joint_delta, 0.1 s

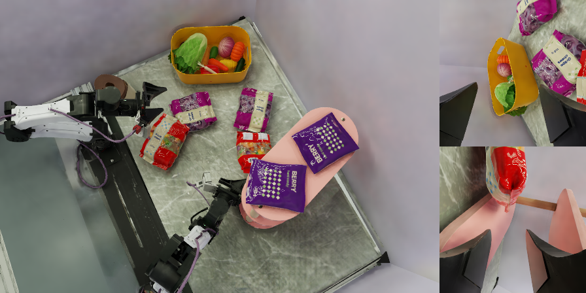R joints 26 104 34 53 -6 -92, 417 -105 96, 79 54 -30, 24 17 96, 46. L joints -19 35 38 -21 0 64, 267 249 253, 90 -30 -31, -40 -33 -85, 84. Camera 220 -285 1372, 13 26 -96, 90 -45 0

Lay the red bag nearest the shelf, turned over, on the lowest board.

R514547541515516511494 L498498501500499501501
